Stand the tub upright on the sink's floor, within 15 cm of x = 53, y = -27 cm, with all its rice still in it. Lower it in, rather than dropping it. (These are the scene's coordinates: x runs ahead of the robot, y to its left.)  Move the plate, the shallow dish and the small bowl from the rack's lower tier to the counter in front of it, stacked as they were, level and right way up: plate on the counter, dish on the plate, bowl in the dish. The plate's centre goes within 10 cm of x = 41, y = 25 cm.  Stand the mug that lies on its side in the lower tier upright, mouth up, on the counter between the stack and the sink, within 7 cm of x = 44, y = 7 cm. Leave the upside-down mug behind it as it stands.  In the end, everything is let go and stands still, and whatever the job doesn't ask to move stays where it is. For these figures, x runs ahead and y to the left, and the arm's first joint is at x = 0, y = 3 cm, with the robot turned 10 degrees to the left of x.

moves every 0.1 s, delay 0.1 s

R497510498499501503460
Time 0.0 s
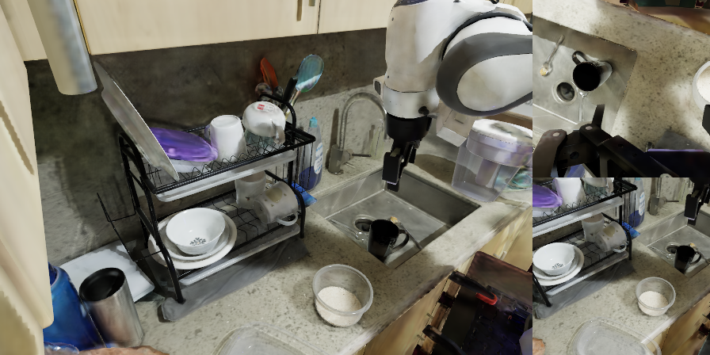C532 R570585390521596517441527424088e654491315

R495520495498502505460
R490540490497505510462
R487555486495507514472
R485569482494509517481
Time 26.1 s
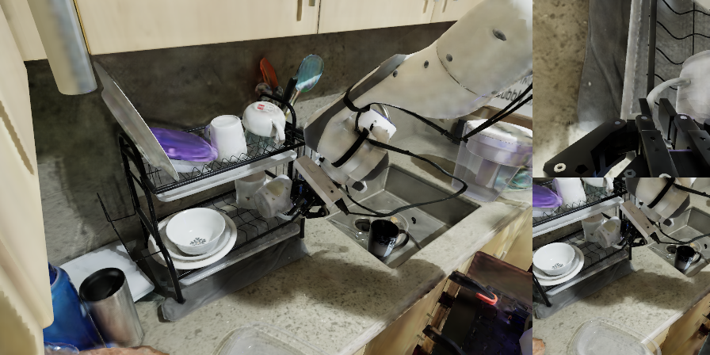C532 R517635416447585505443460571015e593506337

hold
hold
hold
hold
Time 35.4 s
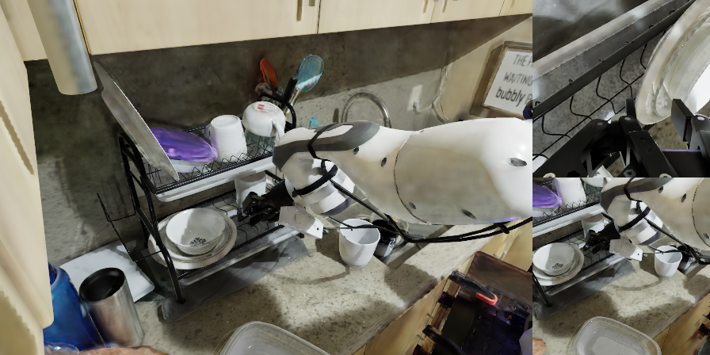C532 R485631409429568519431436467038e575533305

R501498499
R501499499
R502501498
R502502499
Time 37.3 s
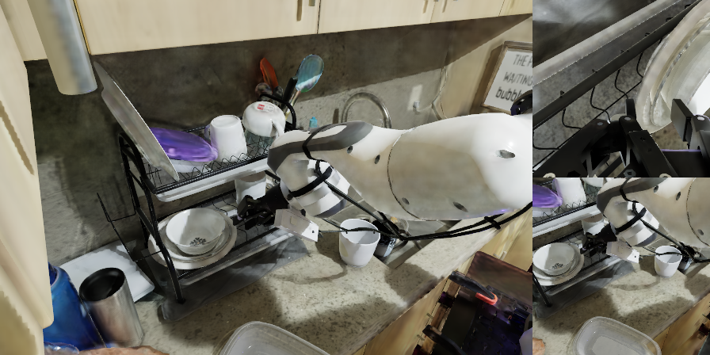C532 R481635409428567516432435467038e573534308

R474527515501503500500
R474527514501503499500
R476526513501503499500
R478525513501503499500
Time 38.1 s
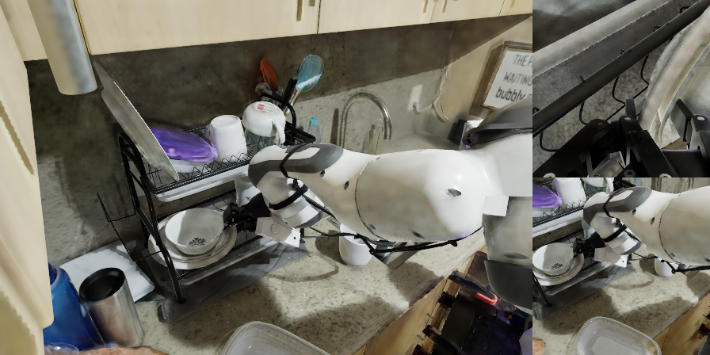C532 R472642412428568517431436466038e568544312

R494511506
R494511505
R495511505
R497509504
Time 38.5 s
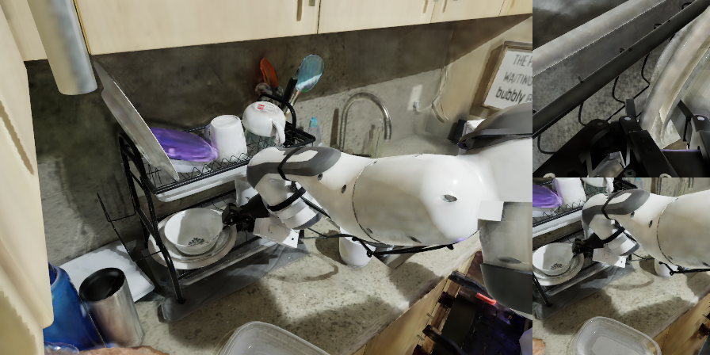C532 R471643412428567518431435467038e567545312

R498505503
R499502501
hold
R502499500
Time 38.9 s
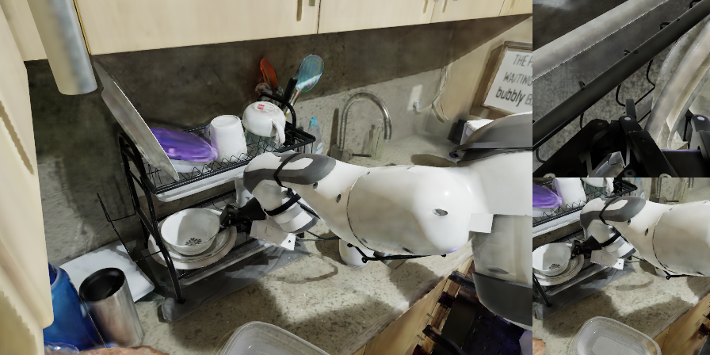C532 R470645413429568519431436468039e566548312

R503499500
R503499500
R503499500
R503499500
R503499500
R503499500
R503499500
R503499500
R503499500
R502499499
R502499499
R501499498
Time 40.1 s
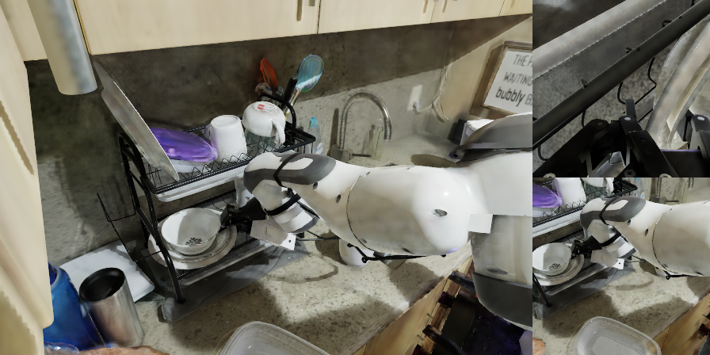C532 R470645414429568519430436468039e566548312

R501499498
R501498497500499500462
R501497497500499500462
R501498497500499500465
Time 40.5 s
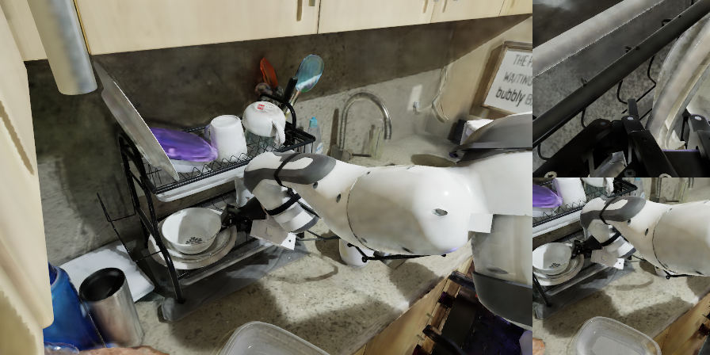C532 R470644414428567519431435468025e566548312

R502501497500499499475
R500501496500499499477
R500501496500499499477
R500501496500499499477
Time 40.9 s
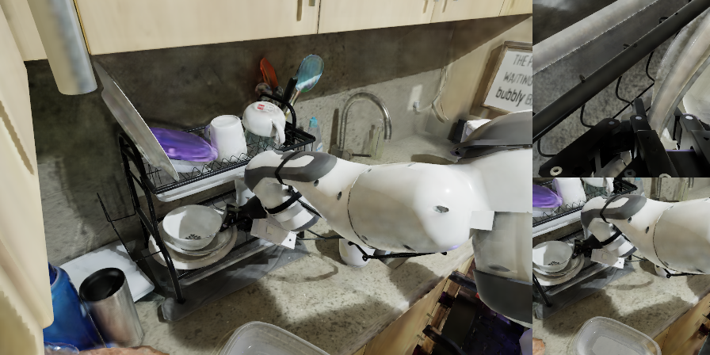C532 R471644414429567519431435469023e567547312

R500501496
R501497497499499502490
R502492498498499504490
R503485500496499508490
R503478502495499512490
R506473505494499515490
R509470508494499517478
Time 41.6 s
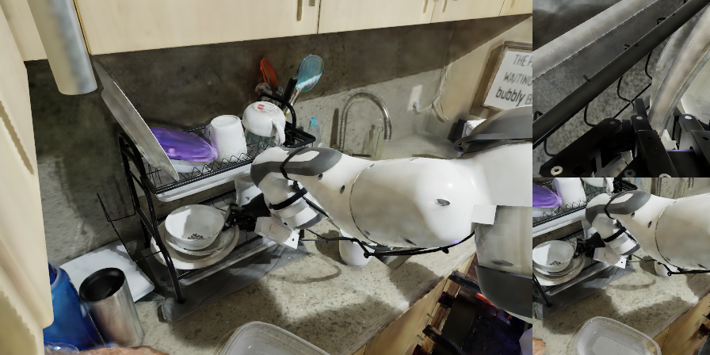C532 R473642414425564516435430471021e567545313

R511468511494500517479
R511467514494500518480
R510467513494501518481
R511467513494501518482
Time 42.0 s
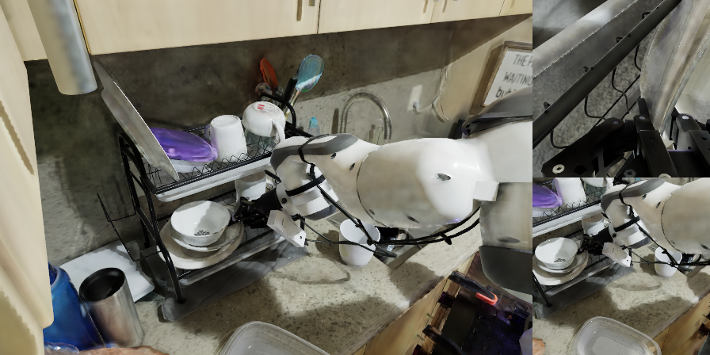C532 R477639415417555511444421476017e568541315

R506468510495501517483
R500467507496501516483
R493467504497501514490e508478515
R488466503498501513490e508478514
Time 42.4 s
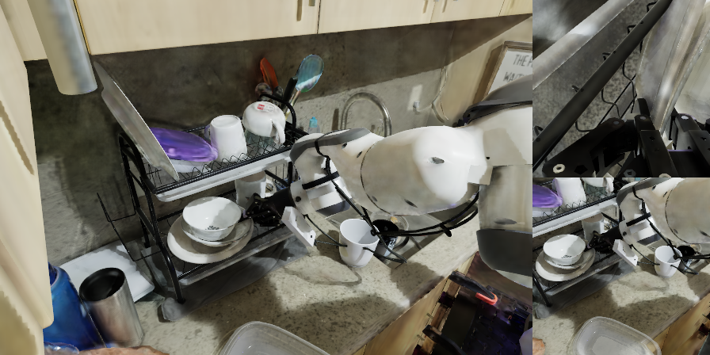C532 R482638417414550510449417479017e569539317

R486466503498501512490
R485466504498501511490
R485467505498501511490
R485467505499501510490
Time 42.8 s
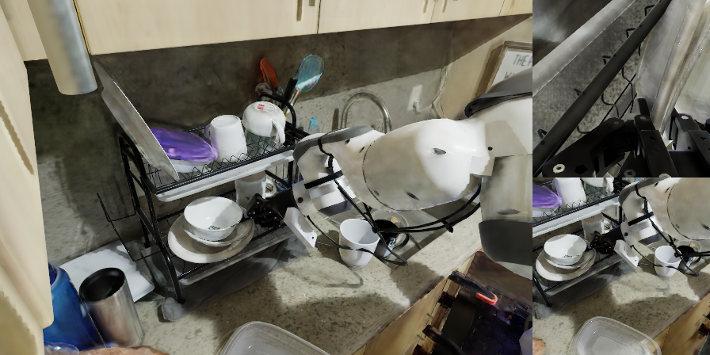C532 R482638416413549509450416479017e569537318

R486468507499501510490
R489473508499501508490
R493481508499501505490
R496491505
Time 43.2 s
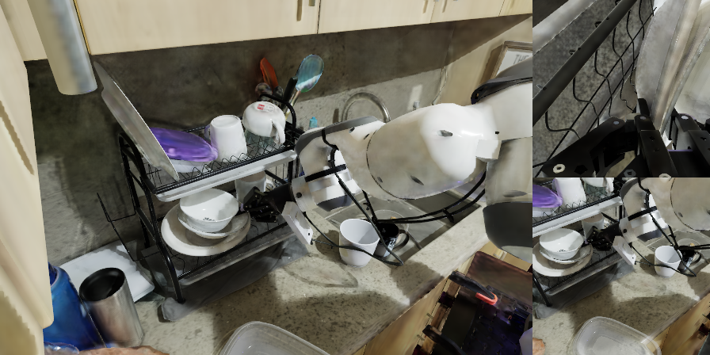C532 R479631416410543509456412480017e570534320

R498500502
R498506498
R498508496
R498508497
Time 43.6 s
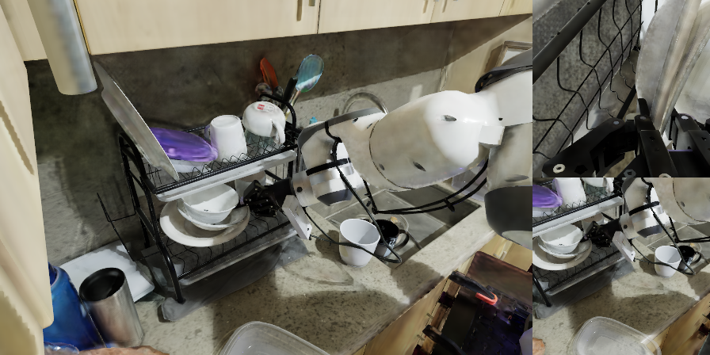C532 R478629418409540510458411481017e571532321

R499506499
R499504501
R499503502
R499502502
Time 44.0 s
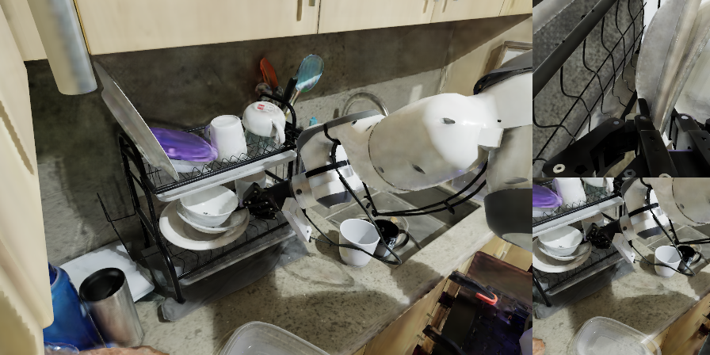C532 R478630417409541509458411481017e571533321

hold
hold
R501499502
R501498501
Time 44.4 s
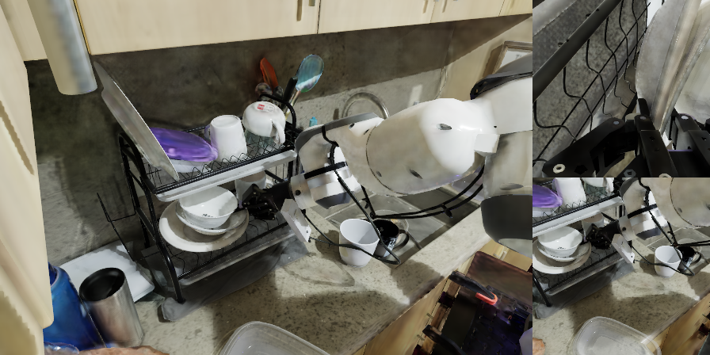C532 R478630417410542509457412479017e570534321

hold
hold
hold
hold
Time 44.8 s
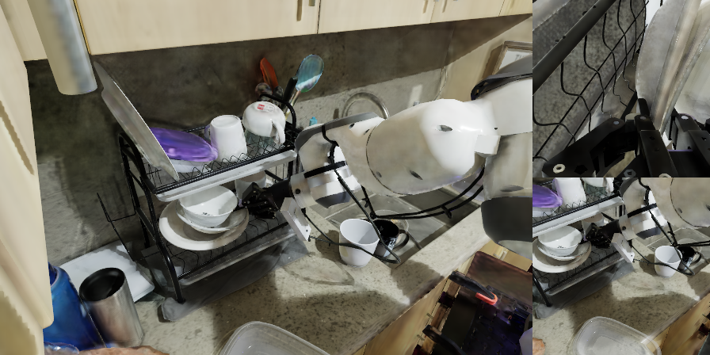C532 R478630417410542509457412480017e570534320

R502501500
R502501500
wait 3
R506500498499502500490
R511500496498504499490
R520500492497507498490
R526499487497509498490
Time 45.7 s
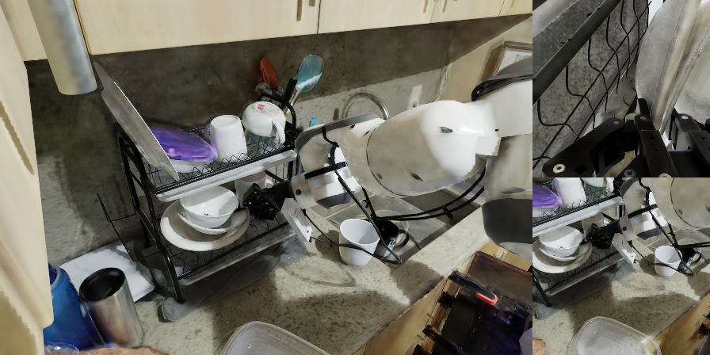C532 R480631417411544511455412482017e571533319

R532496481497509499490
R535494476497507500490e525462491
R541493472498505501490e529456494
R545491469499503502490
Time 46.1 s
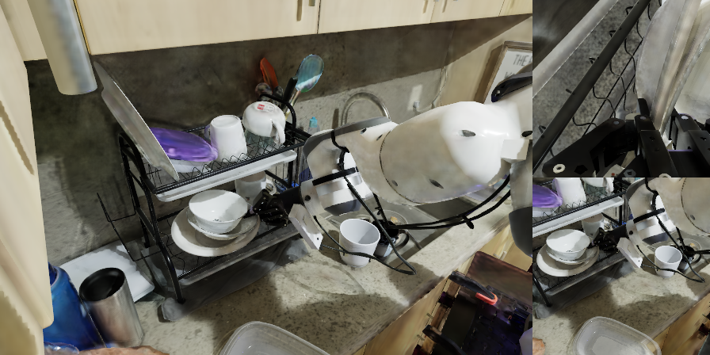C532 R489634412414548516450414488017e574530314

R549489468500502503490
R551488467500501503490
R551488465500500504490
R551487465501499505490
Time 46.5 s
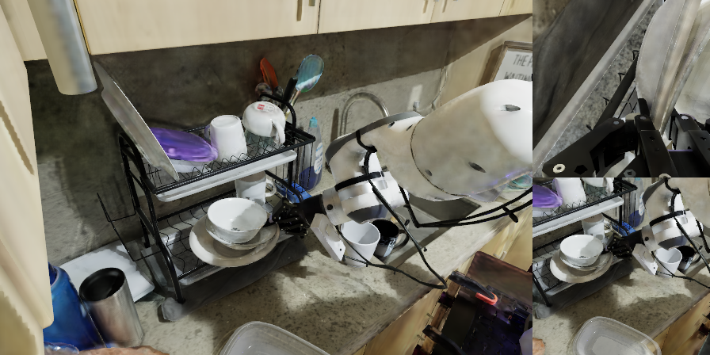C532 R501635406415549518449415490017e579523311

R551487466501498505490e543451512
R551486468501498505490e545451516
R552486469501499504490
R552486469501499505490
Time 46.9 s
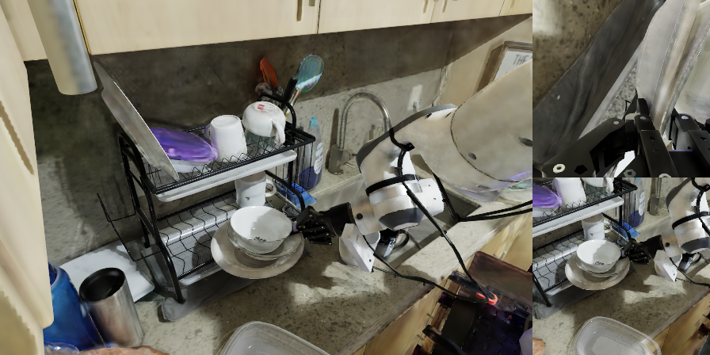C532 R518635397415549518449415490017e589513310

R548490469501498505490
R545494470501498505490
R536504475501498504490e526475527
R529511481502499504490e512486526
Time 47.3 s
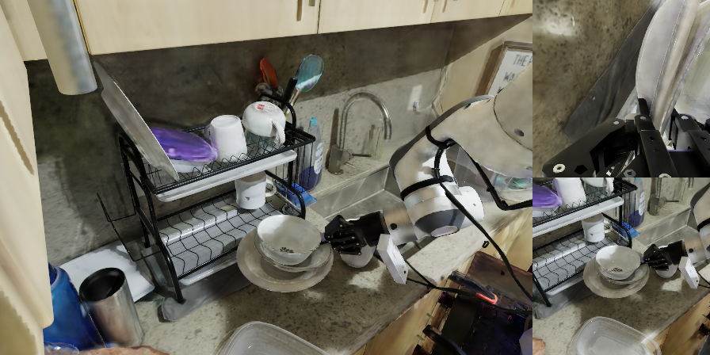C532 R533637389416551517447415491017e596506311

R517519488502499503490
R509526494502499502490
R503527499503499502490
R501528503503499501490e470521514
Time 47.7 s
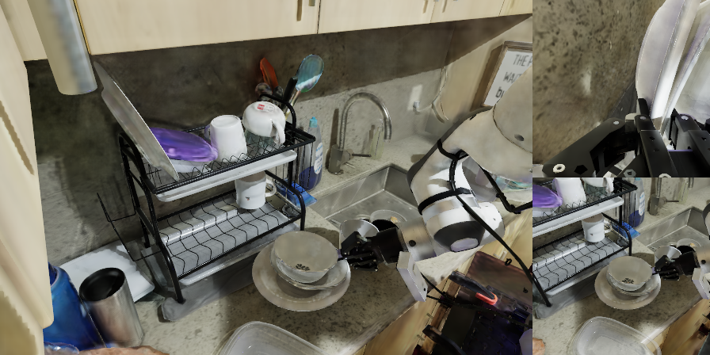C532 R540644384416552516447415493017e595506315

R499524505504498500490e474519515
R497520507504498500490
R494513509504499502490
R493509509504499503490e487509519
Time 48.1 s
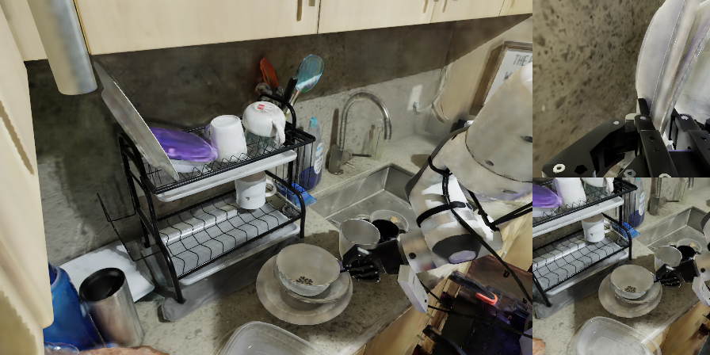C532 R541653383417554516445417493017e588511317

R494509507504499503490e490507521
R495509506504499503490
R495504507504499503490
R496501506504499502490e497501514
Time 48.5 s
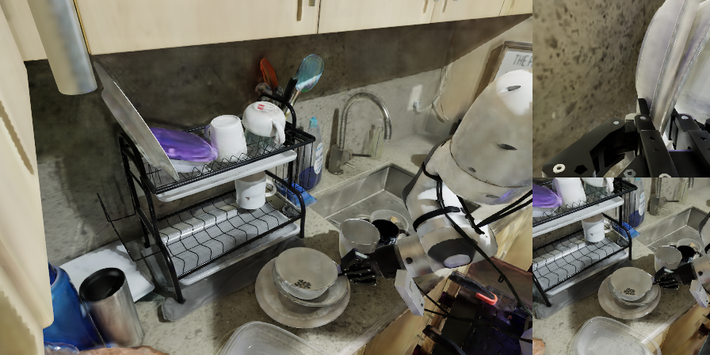C532 R541656384416552516446416493017e585514320

R497500505503499501490e499500511
R498500504503499501490
R498500503503499501490
R498500502503499501490
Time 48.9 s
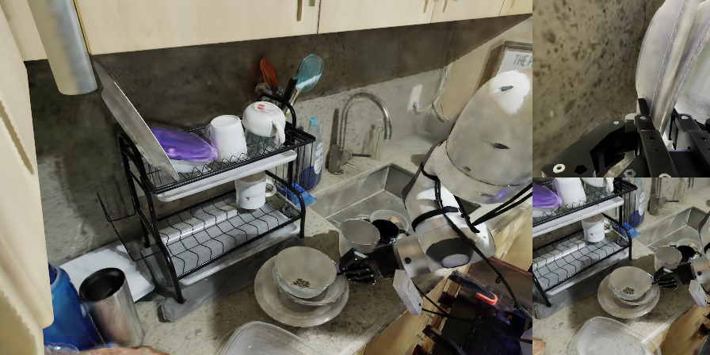C532 R540656384416552516446416492017e584514321

R499500502
hold
hold
hold
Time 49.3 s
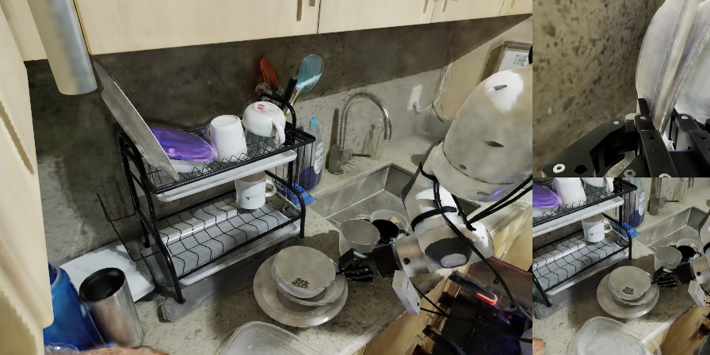C532 R540656385416551516447416490017e584514323

hold
hold
R501501499499500499523
R501502499499500499523
